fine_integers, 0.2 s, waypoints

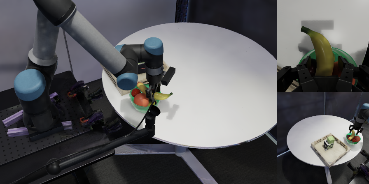R 500 -110 104, 6 1 -100, -81 -58 -6, 59. Camera -17 -952 1096, 32 63 -70, 89 -46 -1
49958,-10968,10401,-27579,14219,-767,5876

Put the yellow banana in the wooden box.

49781,-10876,10401,-27598,14157,-676,1879
